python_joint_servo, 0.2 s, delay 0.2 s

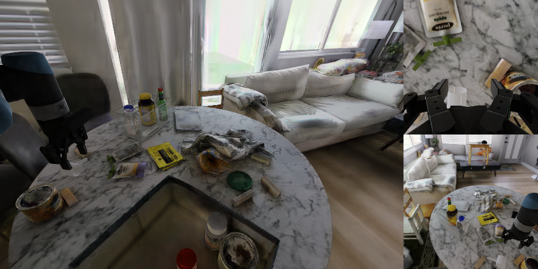R joints -187 -102 141 -129 -90 54, 334 92 111, 0 -1 -100, -87 -49 0, 63. Camera 213 -466 494, 69 46 -56, 57 -82 2
arm.servo_j([-3.267, -1.775, 2.454, -2.253, -1.574, 0.935])
arm.gripper.move(0.063)

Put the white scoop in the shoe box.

arm.servo_j([-3.068, -1.655, 2.440, -2.357, -1.570, 1.206])
